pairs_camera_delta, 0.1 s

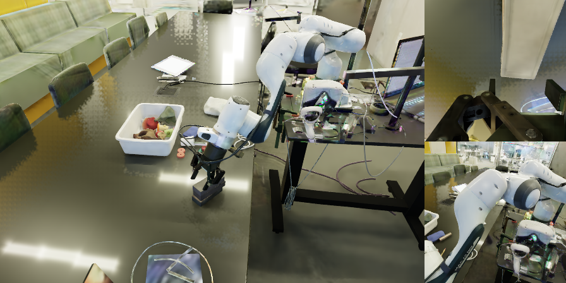R -49 156 1047, -43 86 26, 68 50 -54, 66. Camera 833, 0 -82 -58

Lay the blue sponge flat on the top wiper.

position x=+12 y=-64 z=+26 rotation rx=+0.4 ry=-0.9 rz=-1.2 grip=-34
